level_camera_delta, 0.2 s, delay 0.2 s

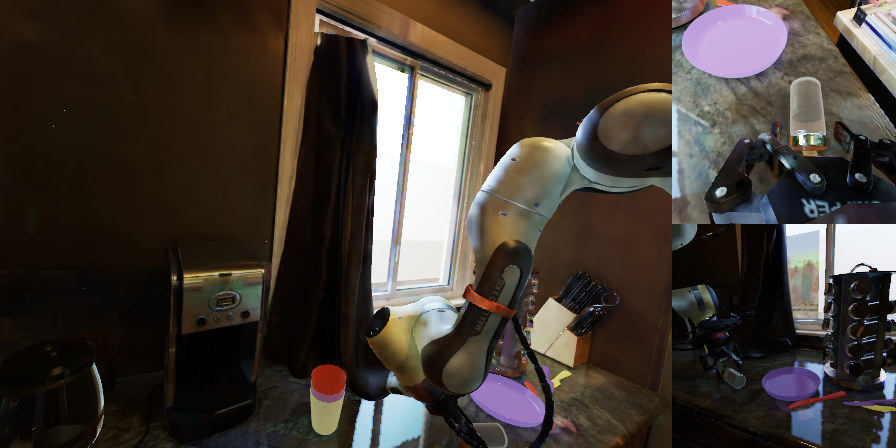R 335 475 541, 68 72 10, 15 0 -99, 74. Camera 501, 1 8 100, 100 -9 0

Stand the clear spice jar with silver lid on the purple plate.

R497492498500500497500
